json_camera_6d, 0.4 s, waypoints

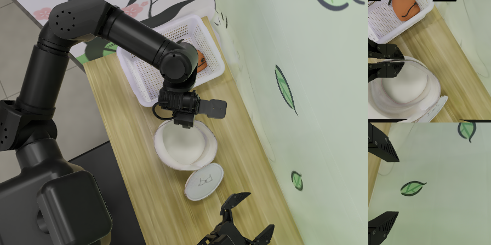R 239 249 949, 78 -51 35, 58 80 -13, 108. L 15 -9 1038, 7 15 99, -18 97 -14, 6. Camera 1243, 0 -16 -99
{"right": {"position": [0.239, 0.249, 0.949], "rotation": [0.220, -0.306, -0.926, 0.583, 0.803, -0.126], "gripper": 0.108}, "left": {"position": [0.015, -0.009, 1.038], "rotation": [0.982, 0.165, -0.096, -0.178, 0.975, -0.137], "gripper": 0.006}}

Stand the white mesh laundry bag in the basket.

{"right": {"position": [0.239, 0.249, 0.949], "rotation": [0.220, -0.306, -0.926, 0.583, 0.803, -0.126], "gripper": 0.108}, "left": {"position": [0.003, -0.163, 1.037], "rotation": [0.832, 0.553, -0.038, -0.553, 0.822, -0.136], "gripper": 0.000}}
